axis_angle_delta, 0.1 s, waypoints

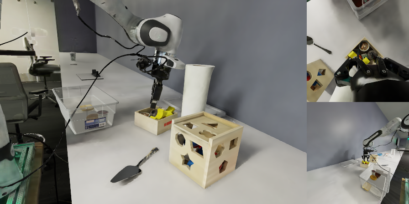R 544 51 100, -18 7 -98, 40 92 0, 52. Camera 209 -628 359, 42 85 -31, 90 -43 5

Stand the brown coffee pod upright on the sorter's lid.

position: -0.6 0.4 -1.8; rotation: -0.06 -0.97 0.24 1.0; gripper: 5.2
